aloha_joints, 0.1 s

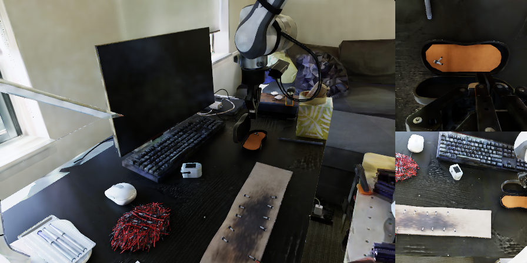R joints -22 17 -2 -130 -1 145 -29, 481 -223 125, -5 -1 -100, -13 99 0, 5. Camera 158 611 497, 50 -75 -44, -84 -54 -5
[-0.393, 0.299, -0.032, -2.261, -0.020, 2.535, -0.511, 0.05]

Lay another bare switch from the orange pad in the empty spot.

[-0.391, 0.296, -0.033, -2.259, -0.020, 2.532, -0.512, 0.00]
